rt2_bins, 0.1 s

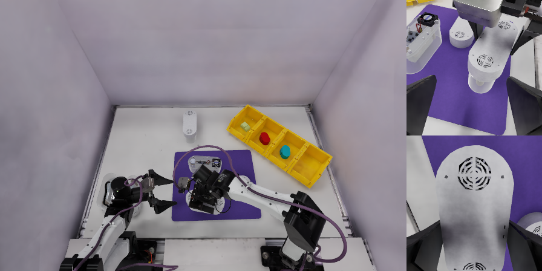R 185 18 92, 3 42 -91, 99 -12 -2, 70. L 198 150 146, 28 -96 -7, -96 -28 8, 87. Camera -83 6 989, 55 3 -84, 4 -100 -1

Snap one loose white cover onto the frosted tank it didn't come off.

0 128 128 127 128 128 128 175 128 128 128 128 128 128 20
